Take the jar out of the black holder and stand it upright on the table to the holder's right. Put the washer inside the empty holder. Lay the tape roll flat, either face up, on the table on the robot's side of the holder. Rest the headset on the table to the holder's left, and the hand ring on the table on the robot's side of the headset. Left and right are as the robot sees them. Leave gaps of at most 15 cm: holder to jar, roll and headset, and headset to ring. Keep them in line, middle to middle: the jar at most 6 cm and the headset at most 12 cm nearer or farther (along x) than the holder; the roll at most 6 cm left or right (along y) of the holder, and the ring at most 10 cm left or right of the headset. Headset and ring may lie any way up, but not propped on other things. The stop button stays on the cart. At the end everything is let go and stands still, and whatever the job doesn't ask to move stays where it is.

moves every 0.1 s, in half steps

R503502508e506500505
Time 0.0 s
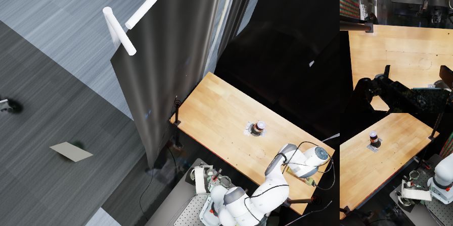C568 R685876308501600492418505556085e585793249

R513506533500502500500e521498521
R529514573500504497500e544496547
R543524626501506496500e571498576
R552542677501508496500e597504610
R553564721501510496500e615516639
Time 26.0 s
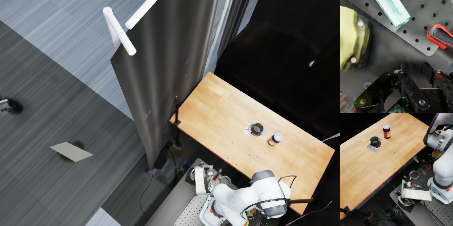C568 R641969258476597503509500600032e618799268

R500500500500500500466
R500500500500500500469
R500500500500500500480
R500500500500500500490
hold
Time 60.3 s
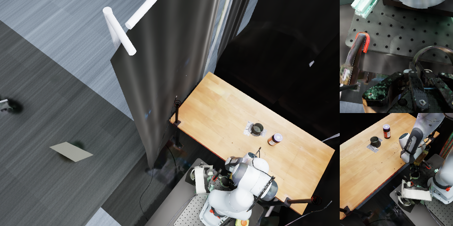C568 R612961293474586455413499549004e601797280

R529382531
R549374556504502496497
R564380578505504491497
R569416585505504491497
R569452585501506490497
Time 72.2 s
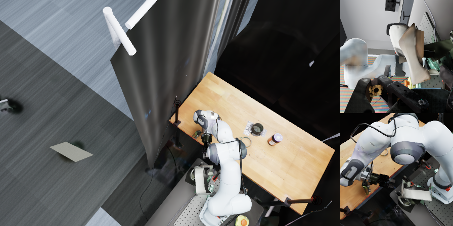C568 R562924332486507401493599508085e580831326

R454512507489508488500
R458512508491508489500
R460512510491506489500
R462512509491506489500
R462514509491506489500
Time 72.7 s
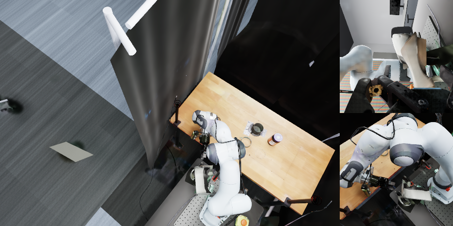C568 R558923330484502401496600503085e579833327

R464516511492506491500
R469518510494506492500
R475518513497504492500
R478518516498504493500
R478516516498504493500
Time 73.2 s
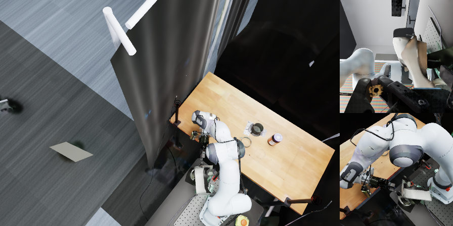C568 R556923330483500401498600501085e578834327

R478516516500504494500
R484516512
R491512508
R496508504
R500504503
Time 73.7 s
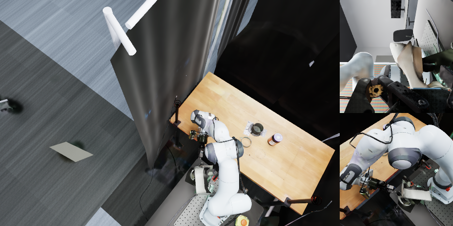C568 R553925332482500402500600500085e577836328

hold
R503496500
R503496500
R501496499
R500496497
R500496497
R500498497
R500498497
R500498497
R494498471
R488498450
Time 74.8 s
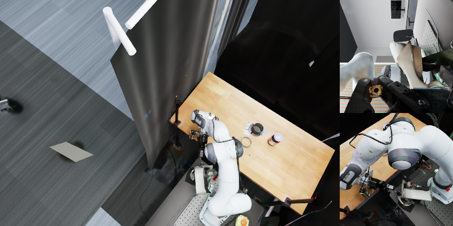C568 R553925331481499402501600499085e577836328

R485498433
R488502441
R490504445
R493504451
R493504454506502502500
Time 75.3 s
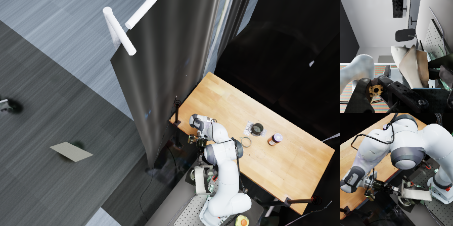C568 R551924323482498402502600498085e576832326

R495504458506502502500
R496506462506500502500
R495506466506500502500
R495506469507500504500
R495508469506500505500
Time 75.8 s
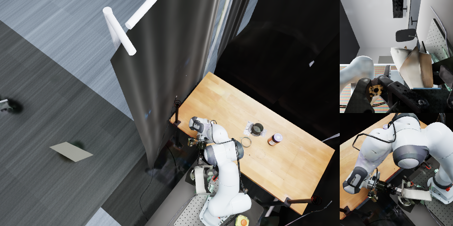C568 R551924318482498402502600497085e575829324

R494506471506500505500
R497506476506500505500
R497508482507500504500
R498508487507502504500
R498508490507502504500
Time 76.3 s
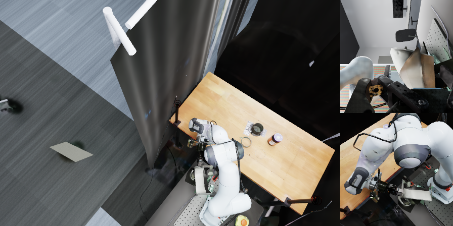C568 R550924316482498402502600497085e575828323

R498506490506500502500
R499506492506500502500
R498506493
R500504494
hold
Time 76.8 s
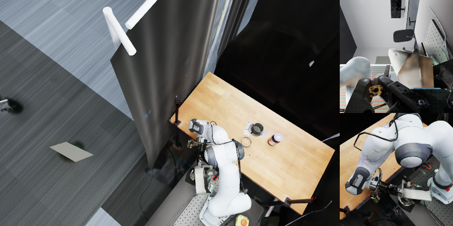C568 R550925315482500402501600500085e575827322

hold
hold
R503500503
R503500503
hold
hold
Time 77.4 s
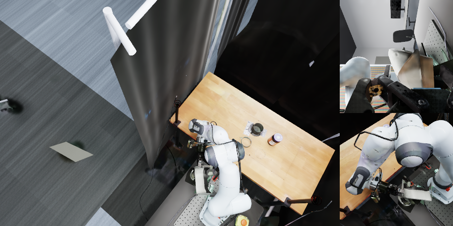C568 R550925315481500402500600500085e575826322

hold
hold
hold
hold
R501500501500500500460
R501500501500500500460
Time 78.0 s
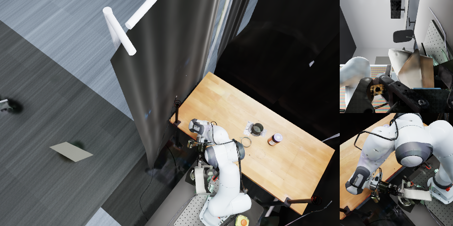C568 R550925315481500402500600500077e576826322

R501500501500500500460
R501500501500500500460
R501500501500500500460
R501500501500500500460
R501500501500500500460
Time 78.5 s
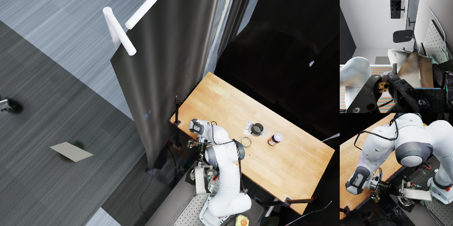C568 R550925315481500402500600500062e576826321

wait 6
R501474501
R501446501
R500400500
R499354499
R501318496500500500490
R501350490
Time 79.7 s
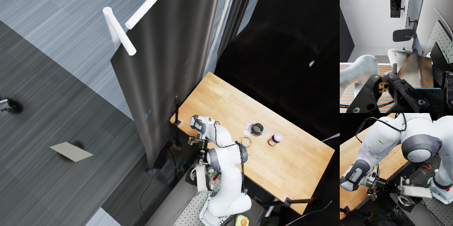C568 R551911318482503402498600504062e578819316

R503348487500502497490
R518382500514500499490
R535404518526500501490
R549434532537500503490
R555454543544500507490
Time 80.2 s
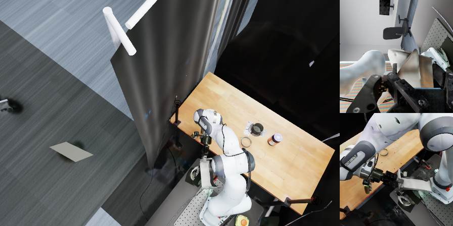C568 R556895323484519403497598520062e582807303

R554472550550500510490
R553482552552498511490
R551486553550498512490
R550486552550498512490
R548488551550498512490
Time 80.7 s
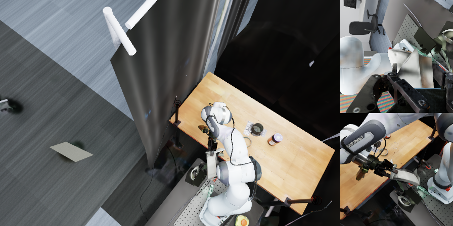C568 R568895335483551416492585553062e586801293

R550490549550498512490
R549492544552496514490
R551494542551496515490
R549496541551496515490
R548496542552498514490
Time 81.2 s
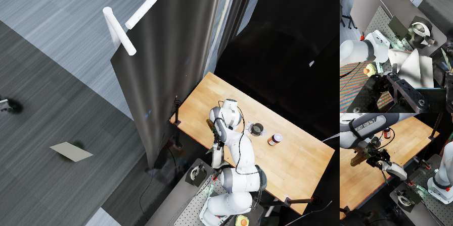C568 R579896348481575437485561578062e589797282

R548498542553498515490
R545500543553496515490
R544502544553496515490
R541504544553496515490
R536506547555496516490
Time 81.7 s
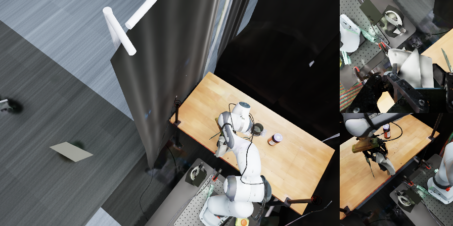C568 R591898360477591466480530593062e591794272

R531508549554498518490
R524510551554498521490
R522512554555498522490
R519514557557498521490
R518514558557498521490
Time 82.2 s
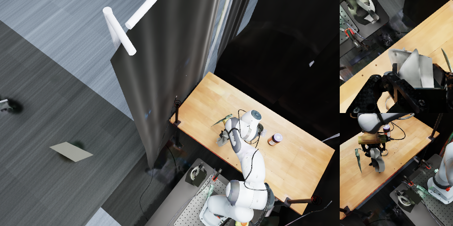C568 R599902372470595497475495597062e593793265

R518516558557500521490
R518516561557500521490
R521520564557500521490
R523524568558498519490
R524532575556498518490
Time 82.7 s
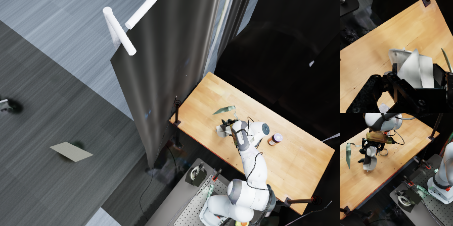C568 R604907383459586529476459588062e595793266

R526540579555498516490
R531548583553500515490
R534552589555500514490
R529536573540500509490
R529534579540500509490
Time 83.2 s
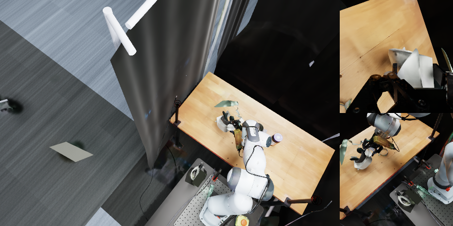C568 R610918392452571552479433572062e596796280

R526532585542498513490
R522520578539498513490
R533530580542498513490
R539536583545500513490
R534528576539500513490
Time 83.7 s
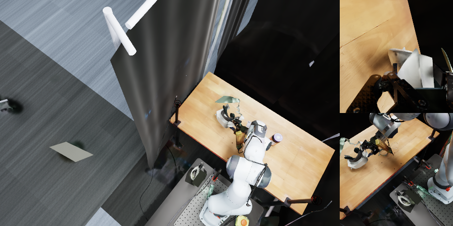C568 R613925402446554564483418555062e598803296

R534544570538500512490
R530552566538500512490
R525552565538500512490
R519542557530502511490
R516538546523502507490
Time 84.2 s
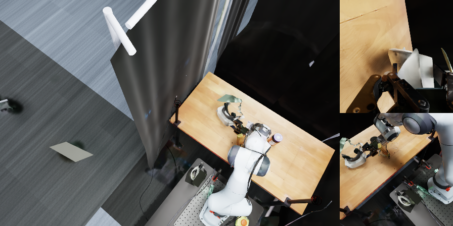C568 R617937409443540572487409540063e603815311

R510528540520502507490
R506518535517502507490
R506510532516502506490
R507506528516504506490
R506498527513504506490
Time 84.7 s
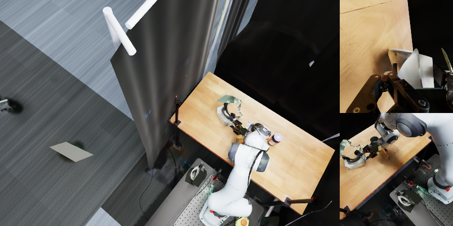C568 R618944411442535573488407535063e606822316

R506500524512504505490
R504504520509504505490
R503508518507504504490
R503512518507504504490
R501512517507504504490
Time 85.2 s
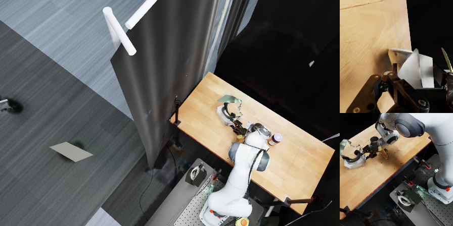C568 R618944412441533574489406533063e607823317

R502510515506504502490
R501510514506504502490
R501508514
R501508514
R501508514
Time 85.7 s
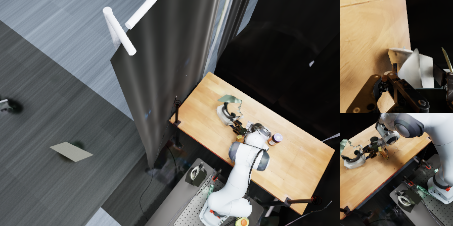C568 R619945412442532575490406532063e607824318

R501508511
R499506507
R500504503
hold
hold
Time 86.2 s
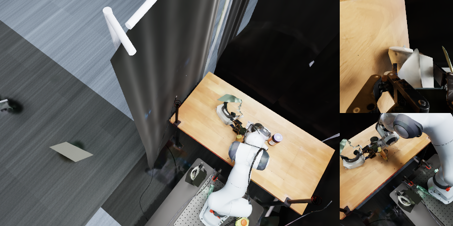C568 R619945414442530576491405530063e608826319

hold
hold
R499502499499498499522
R499502499499498499522
R499502499499498499522
R500500497497500500515
